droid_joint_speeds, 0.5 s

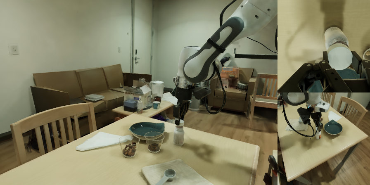R joints 6 9 -13 -136 6 149 -9, 525 -67 114, 8 1 -100, 3 100 1, 44. Camera 216 754 459, 54 -81 -24, -83 -56 2

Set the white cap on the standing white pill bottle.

[0.00, 0.02, 0.01, -0.01, 0.00, 0.02, 0.01, 0.71]
